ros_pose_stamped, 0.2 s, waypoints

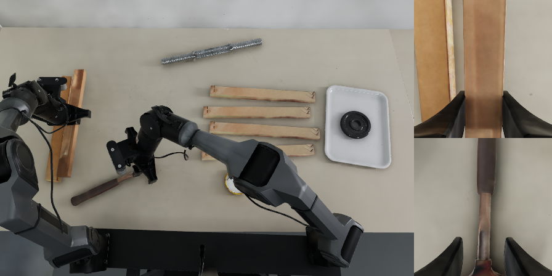R 207 205 63, -25 42 -87, 89 45 -3, 37. L 354 401 63, 18 0 -98, 0 -100 0, 30. Camera 1 4 851, 34 -1 -94, -2 -100 0
right_pose: {position: {x: 0.2071, y: 0.2046, z: 0.0627}, orientation: {x: -0.509, y: -0.823, z: -0.119, w: 0.223}}
right_gripper: {position: 0.0368}
left_pose: {position: {x: 0.3545, y: 0.4011, z: 0.0630}, orientation: {x: 0.996, y: -0.001, z: 0.088, w: 0.000}}
left_gripper: {position: 0.0303}

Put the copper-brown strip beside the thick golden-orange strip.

right_pose: {position: {x: 0.2067, y: 0.2048, z: 0.0627}, orientation: {x: -0.509, y: -0.823, z: -0.120, w: 0.224}}
right_gripper: {position: 0.0356}
left_pose: {position: {x: 0.3544, y: 0.4012, z: 0.0613}, orientation: {x: 0.996, y: 0.000, z: 0.088, w: 0.001}}
left_gripper: {position: 0.0147}
